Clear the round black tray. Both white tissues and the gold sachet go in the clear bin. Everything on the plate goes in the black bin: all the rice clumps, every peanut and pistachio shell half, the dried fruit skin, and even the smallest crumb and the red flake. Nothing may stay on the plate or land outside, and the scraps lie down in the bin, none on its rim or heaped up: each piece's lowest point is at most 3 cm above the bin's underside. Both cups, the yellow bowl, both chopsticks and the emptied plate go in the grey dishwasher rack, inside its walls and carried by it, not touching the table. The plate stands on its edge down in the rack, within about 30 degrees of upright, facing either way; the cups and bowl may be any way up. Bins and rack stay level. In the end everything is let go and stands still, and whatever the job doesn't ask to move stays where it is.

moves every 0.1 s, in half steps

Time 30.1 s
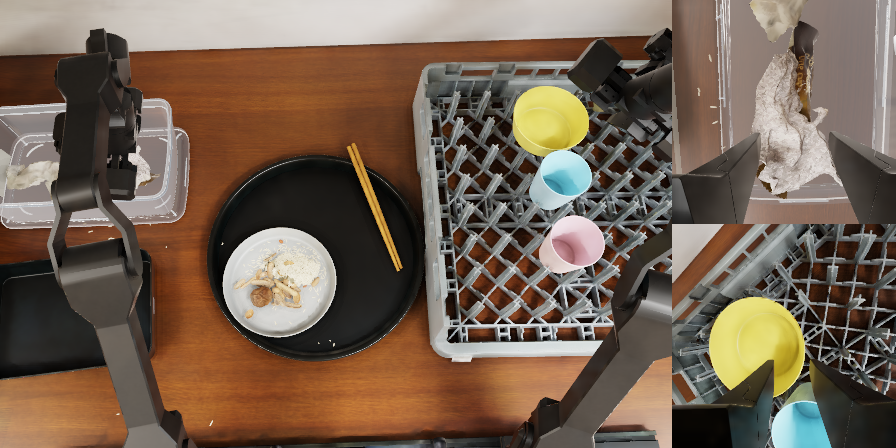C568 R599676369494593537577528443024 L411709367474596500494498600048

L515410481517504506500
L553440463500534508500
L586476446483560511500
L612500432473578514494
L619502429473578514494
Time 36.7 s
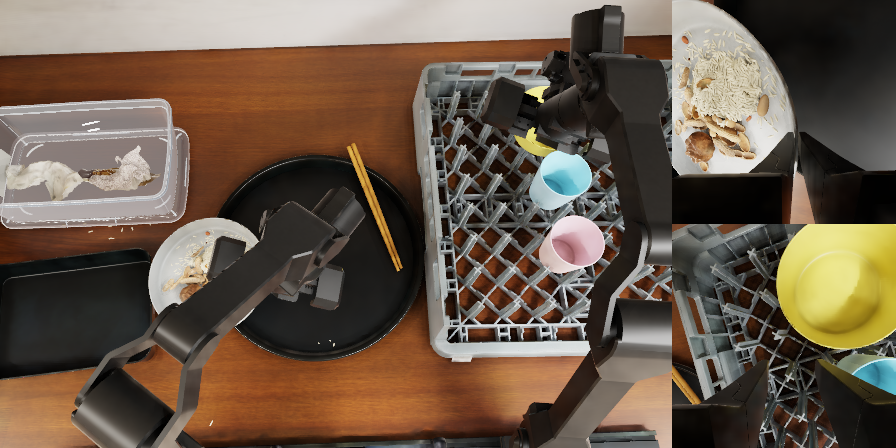C568 R574682364491594533594518472031 L476706315464593511592537487002

R375530476498452486500 L398498507506478489499
R374534478498452486505 L396500506506478489499
R376538478496452484500 L395498504505478487499
R379548481498460486500 L395498504505478487499
R382556481499468490500 L398498504506478489499
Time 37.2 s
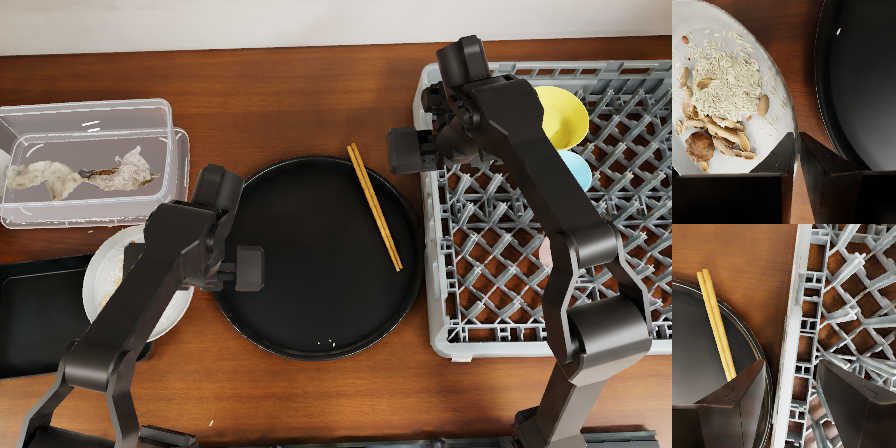C568 R539693359491596527599505516035 L447705316473596509596526510002

R390564481499474493500 L418500502506484492499
R399566482499478493500 L442500502505488493499
R427552488499484496500 L472500502502494496499
R449536492499490496500 L491498502
R479514498
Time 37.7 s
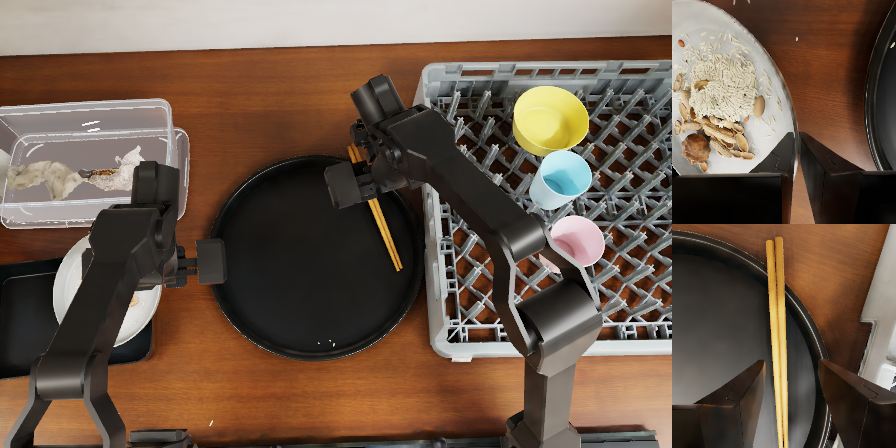C568 R520705355492597525595500530035 L436705317476597509596522517002

R494504500
hold
hold
hold
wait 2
R496512504501498501500 L491494514504492496499
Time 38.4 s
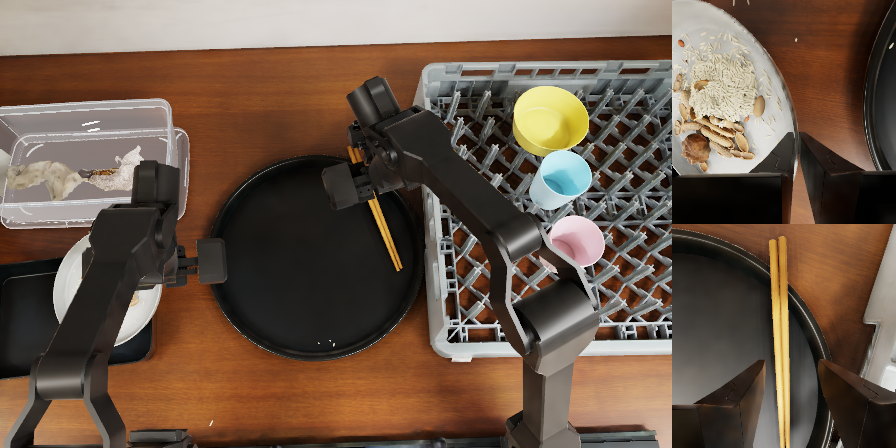C568 R520706355492596525595500530035 L436705317477597509596521518002

R493528507 L482488528506482492499
R491548511499496501500 L471480543512470486499
R488562514497494500500 L465476551515462484499
R492558512 L461472552516460482499
R495550507 L460474548518460484499
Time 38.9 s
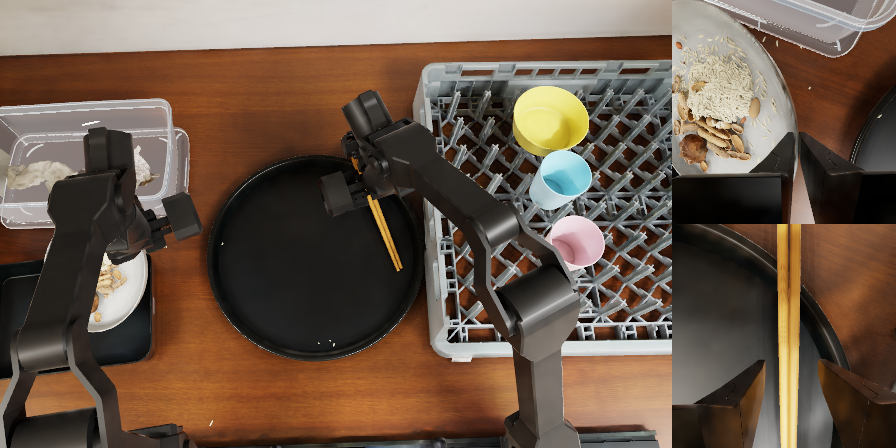C568 R518717358491597524594501533035 L429700328484598514590509543002

R497538506 L456474541518462484499
R500500500500500500500 L500500500500500500499
R500500500500500500500 L500500500500500500499
R497500497 L497502503
L488494508504492496499
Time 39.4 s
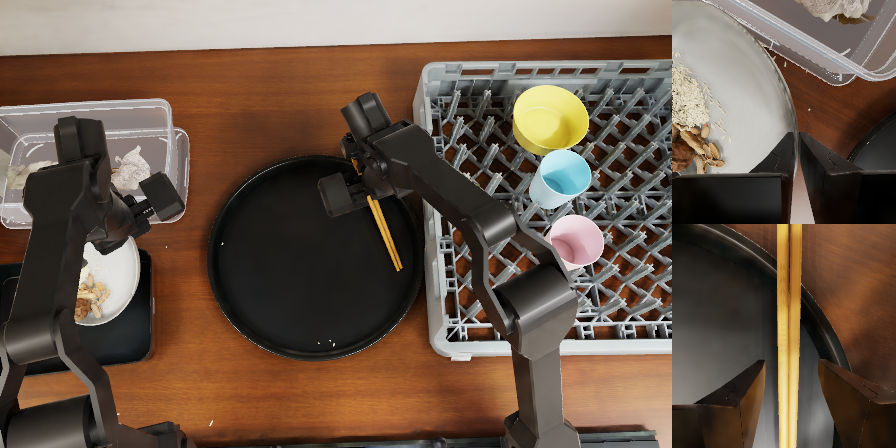C568 R518718358491597525594500534035 L425697332488598518583501555002

hold
hold
hold
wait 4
R496500501505500490507 L490494509506490497499
R490502504508500482507 L478486520510480493499
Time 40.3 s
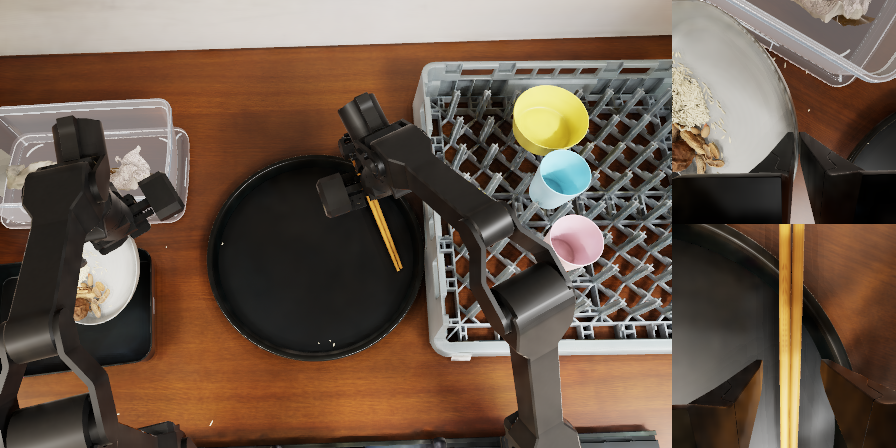C568 R518718358492597525594499534039 L424697332488598518583500556002

R486508505510500475509 L464476525517470489499
R487510507510502475505 L454470526520464490499
R493518504506502483500 L451468523523462490499
R500522503503500494500 L451464521526462490499
R503516500 L454466512529464493499
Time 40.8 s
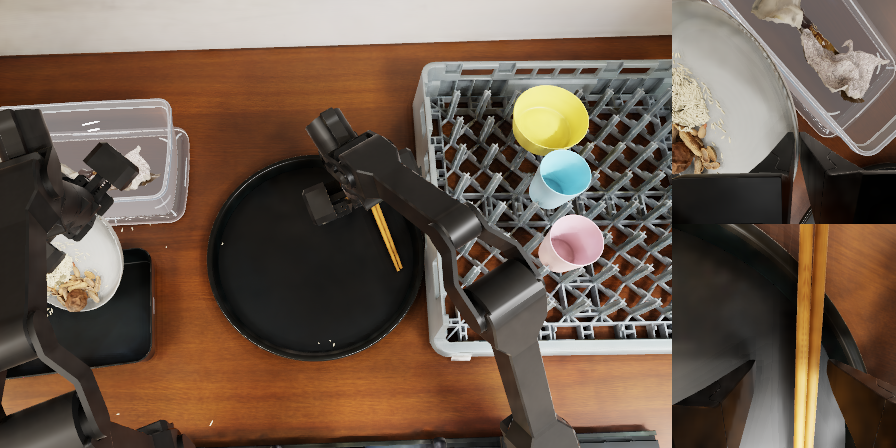C568 R515723359508595530593482533048 L412690339488593533559480578002

R501506501 L454466507530464494499
R499500501500500500460 L458468495531466496499
R501500501500500500460 L464468487531466496499
R501500501500500500467 L470470476531468498499
R500500500500500500487 L471468472534468501499
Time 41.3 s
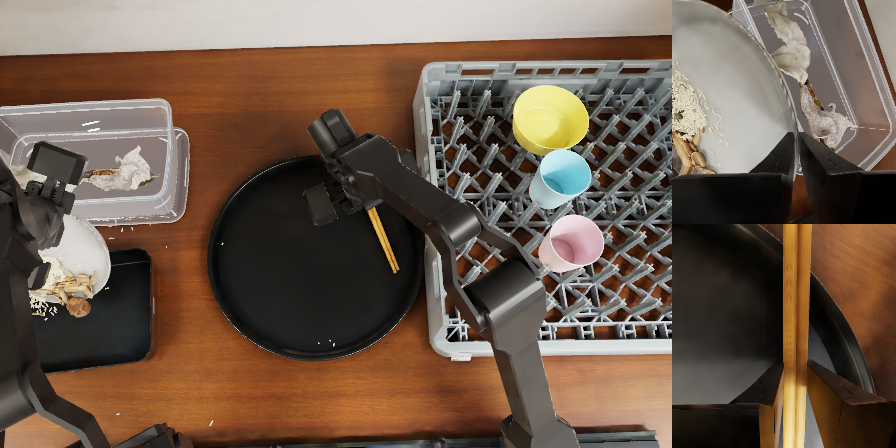C568 R515723359507595530593482533012 L402682336477582552533456584002

R499500501500500500489 L479472465535470503499
R500498500500500500489 L483472461537470504499
R500500500500500500489 L490476457538472506499
L495476456538474509499
R500486500 L502480452538478511499
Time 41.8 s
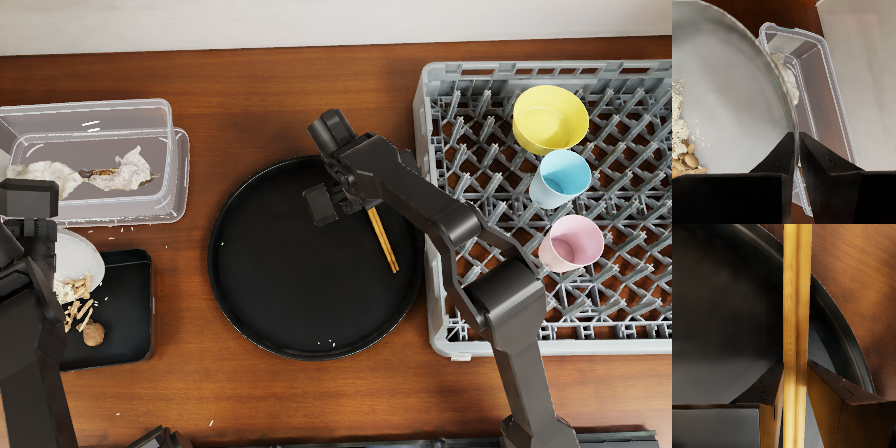C568 R515723359507595530593482533011 L399675325458561567518433572002

R500476500 L506484448539478513499
R503454500 L517490438545482516499
R503438500 L524492432550486519499
R523412498492500512490 L524500443542492519499
R541396495482500525490 L517500457532496514499
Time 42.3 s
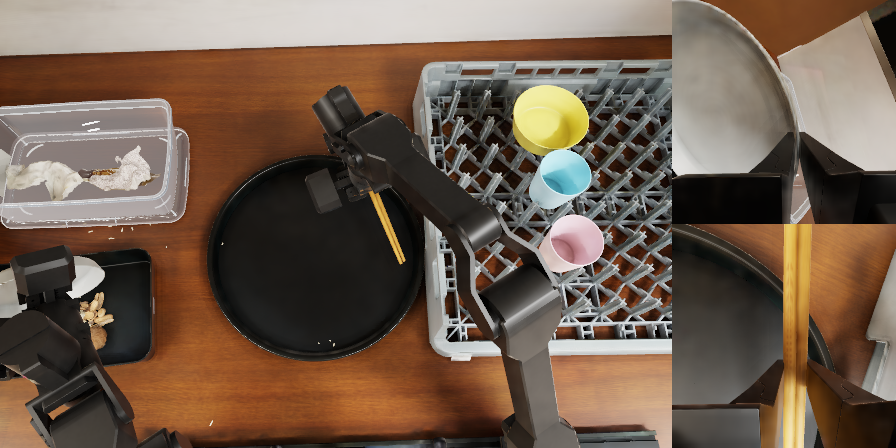C568 R516711359506596529593484534011 L403673311443529577520414547002

R543412496483502526490 L509498478518498508499
R528438496489500518490 L505500493
R510474496494498508490
R503490500
hold
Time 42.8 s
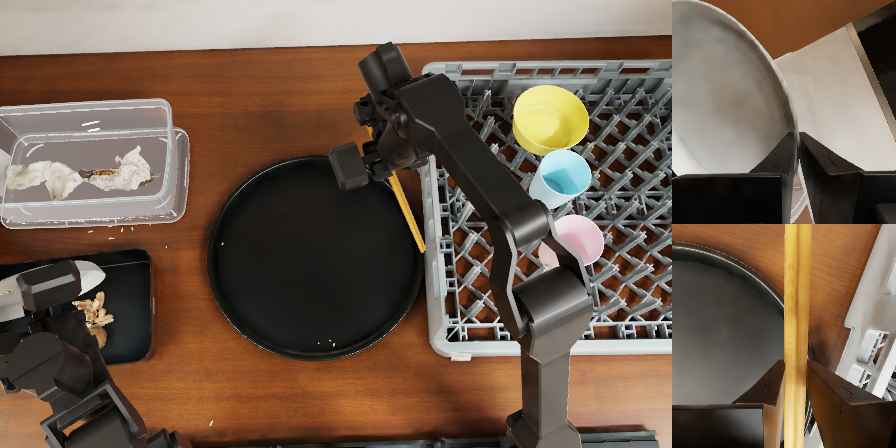C568 R523697358491598519594501534010 L404673309442521578523412541002

hold
hold
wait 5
R523492495500506500490 L507480505
R543484490500512500490 L514466512
R584466485499522499490 L543456526497512503499
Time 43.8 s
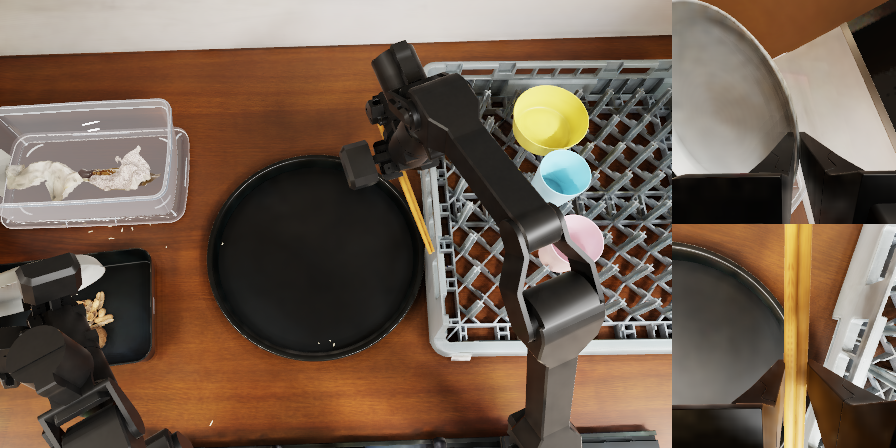C568 R529695357493598520596501529010 L407668310443521579524412541002

R614454479497530500490 L571458538494526505499
R633446476499536499490 L600472552490544509499
R634448474499536499490 L616482559490556512499
R637460475499526499490 L625488559491560514499
R640470475500518500490 L626488558492560515499
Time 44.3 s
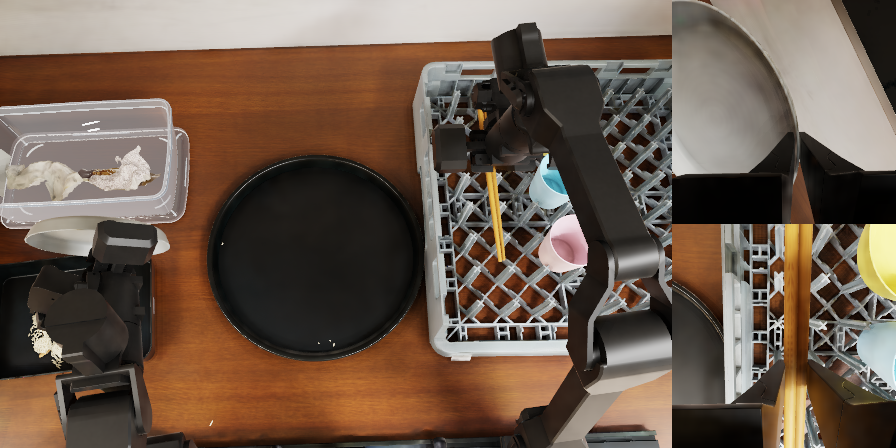C568 R562683352499598520600500502010 L434662324478524595548418532002

R643486475500508500490 L628490553494556517499
R641494476 L630488549495556515499
R642500478 L633490544497554514499
R645500478 L631490539499552514499
R641512479499500499490 L636490533501550513499
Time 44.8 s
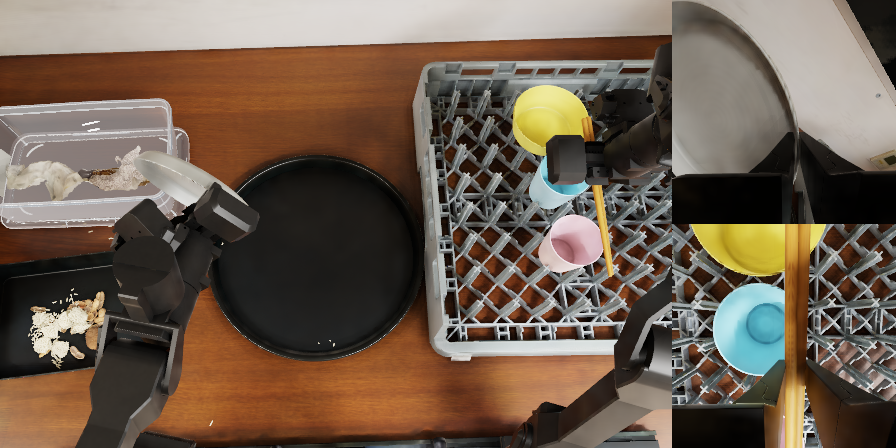C568 R599681346499598520600501499010 L467660335520527594567426507002

R637526480 L633490527501548513499
R624560481497500497491 L637490518501546513499
R615584484496500498490 L637492513502546511499
R588598490 L639488503504544510499
R565598494496498501491 L636490497504542510499
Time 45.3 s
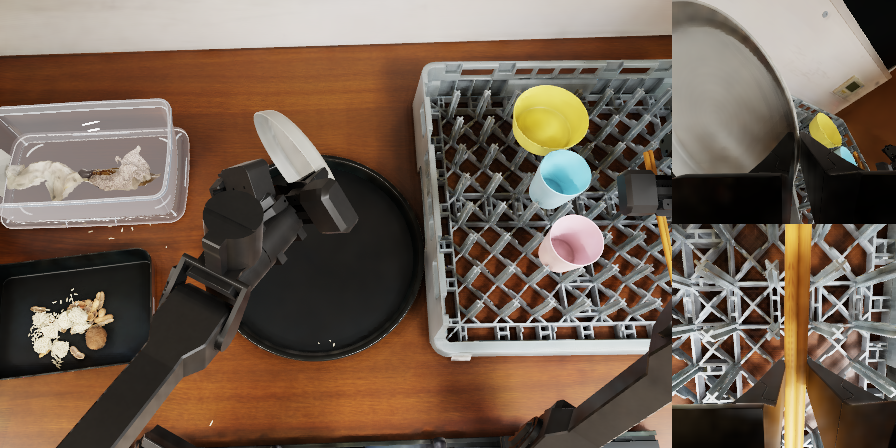C568 R626699342499598517600501499010 L502658339553529579571433477002

R531588498 L636490486504542510499
R508578500497498500490 L635492482505540509499
R499556501 L634490472507540507499
R499538501 L633492467505540509499
R501516501 L629492457507538507499
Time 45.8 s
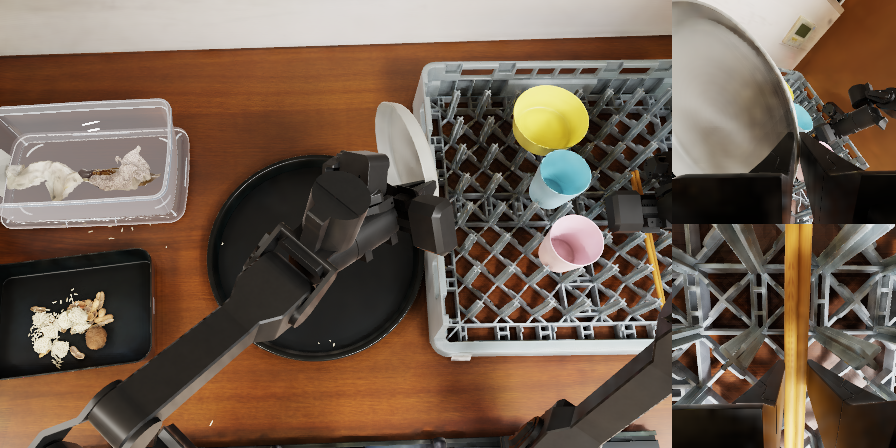C568 R629714342499599516600501501010 L536656332576531557563440451002

R500506500 L628492450507538507499
L624494446505536506499
L617492447507534505499
L587496458506526503499
L558498474503516503499
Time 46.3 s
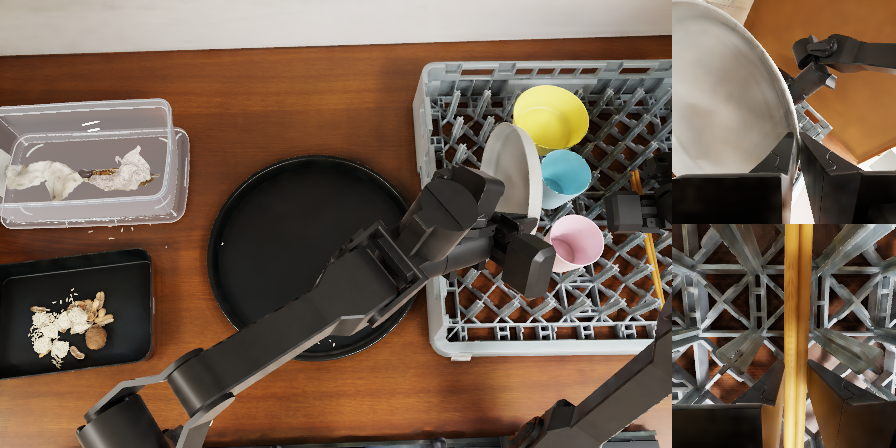C568 R629714342499599517600501501011 L563655320588532536548445432002

L526500490500506503499
L509502498
hold
hold
L501504499
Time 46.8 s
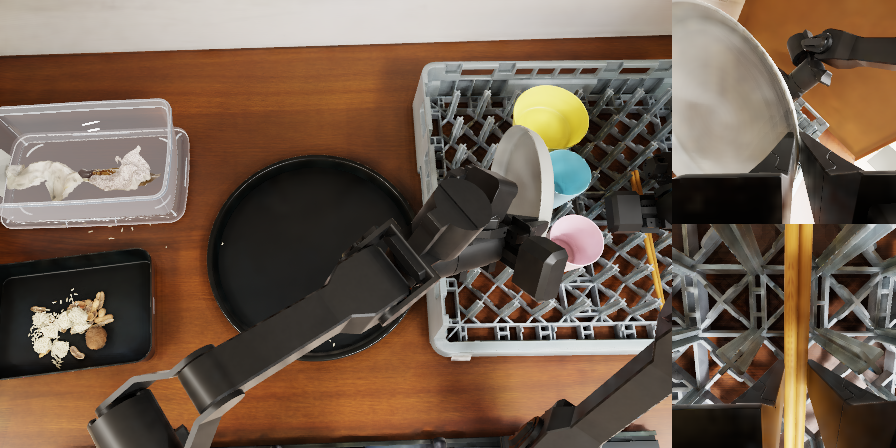C568 R629714342499599517600501501011 L565655319588533534548445431002

hold
R500500500500500500514 L500514500
R500500500500500500506 L498526504
R500498500500500500505 L498536504
R501498499499500499494 L498538504499498501499
R500480500500500500505 L500546503
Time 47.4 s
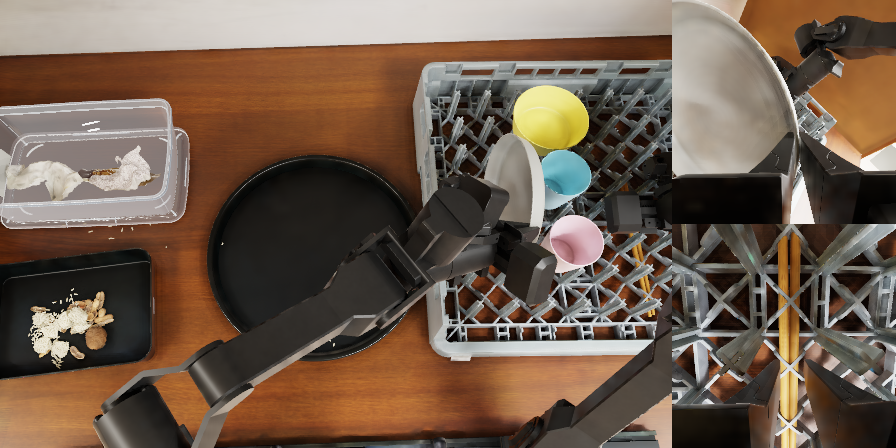C568 R629715342499599516600501501016 L565661320588534535548445432002

R500462500 L503554503
R499434501 L503560503
R500416503504500499500 L503558500
R498408504509500495500 L503552500500500503499
R499410501512500492500 L506548500
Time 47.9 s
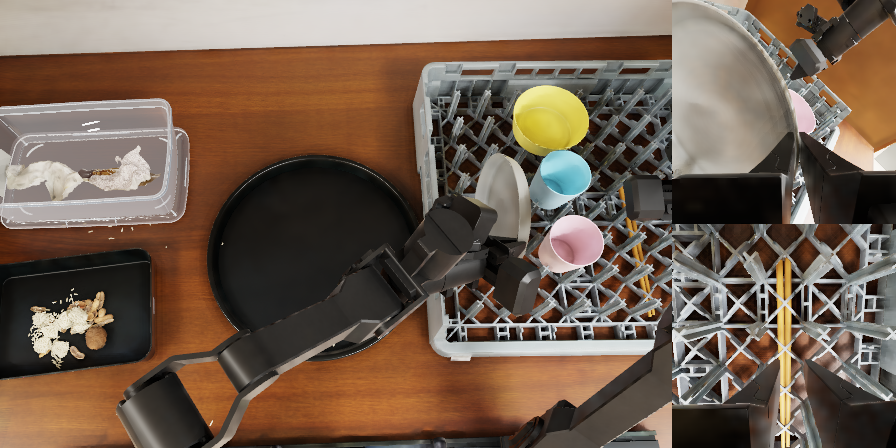C568 R629698341501598518600499500016 L565676320587535535549445432002

R503410497517500489500 L510542499500500506499
R507410493518500487500 L510534502500500508499
R512430489516500488500 L513524499501500510499
R515448484515498489500 L513522502500500508499
R507474490509498495533 L508512500
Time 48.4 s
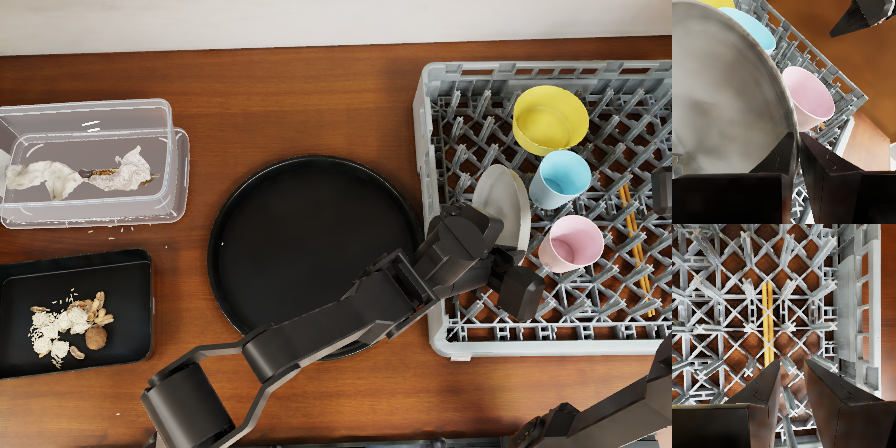C568 R632681338509595530600491499023 L568684319584541535553449432002

R504488499504500499533 L503504500
R498496504500500500519
R500496503
R499494501
R499496501
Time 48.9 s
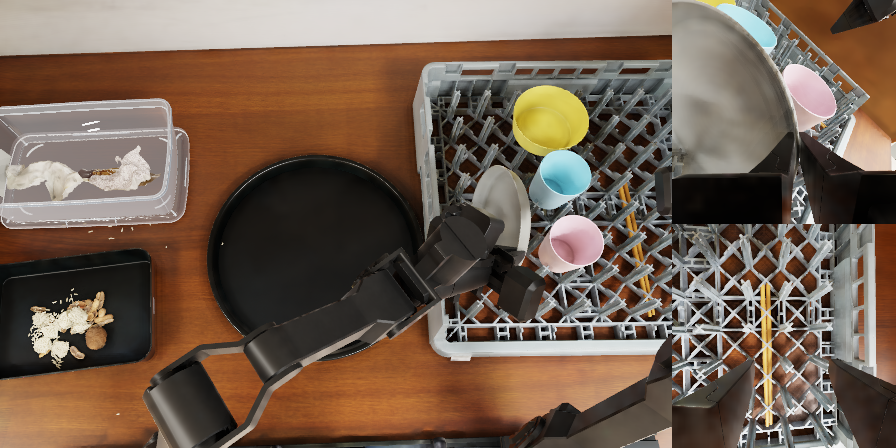C568 R632680339509595531600491499050 L568684319584541535553449433002

hold
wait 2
L500500500501500499522
L500500500501500499522
L500498500500500500519
hold
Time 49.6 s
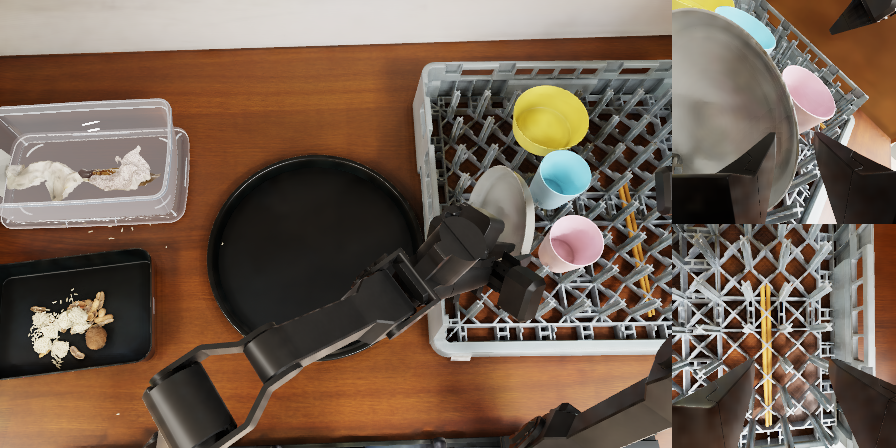C568 R632680339509595531600490499050 L568684320584541535553449432025

L482494492
L465486486
L433464475
L411444465
L426448467
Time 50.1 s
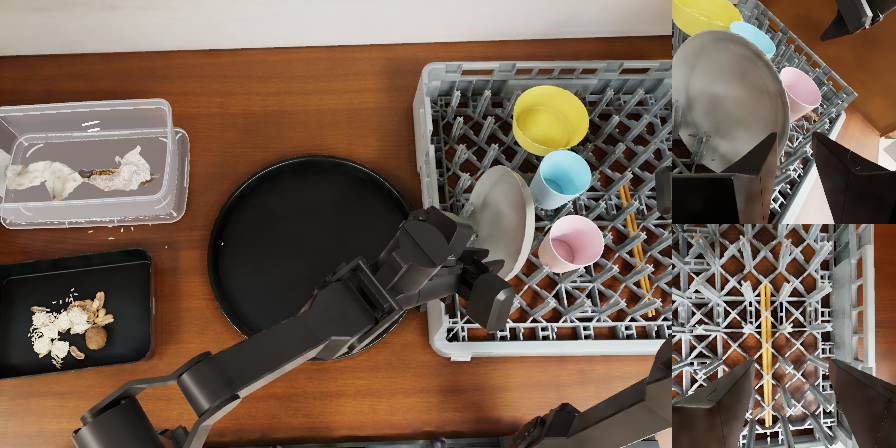C568 R632680339509595531600490499050 L554675314585540535553449432024

L450464478
L478484488501500501526
L492494497500500500526
L500502500500500500514
hold
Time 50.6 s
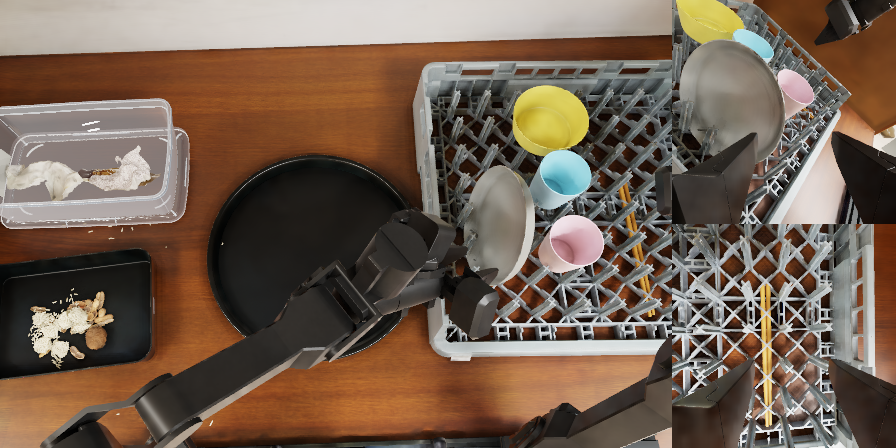C568 R632680339509595531600490499050 L550671312585540535552449432051

hold
hold
hold
hold
hold
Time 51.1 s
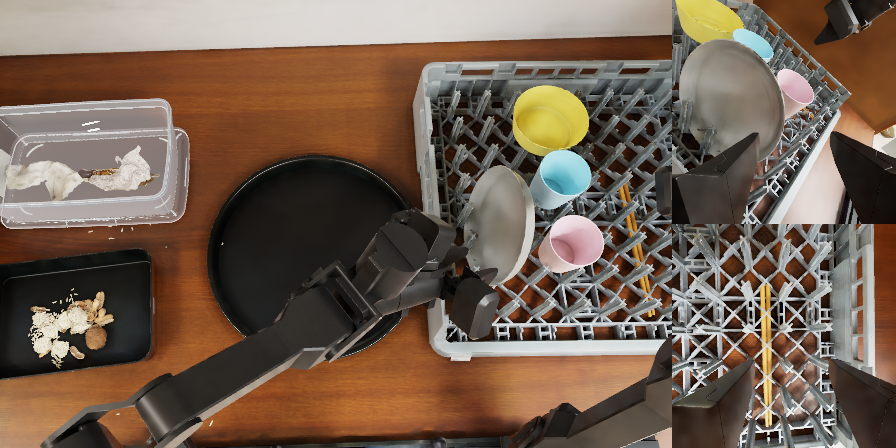C568 R632680339509595531600490499050 L550671312585540535552449432049

hold
hold
hold
hold
hold
